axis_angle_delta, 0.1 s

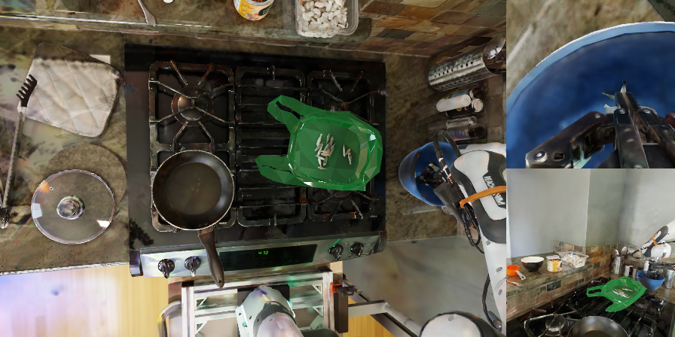R 405 -493 47, -4 1 -100, 72 69 -2, 5. Camera 452 209 770, -1 -21 -98, 0 -98 21

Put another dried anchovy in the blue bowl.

position: 0.7 -0.5 -1.2; rotation: -0.10 -0.97 0.22 2.2; gripper: 0.0
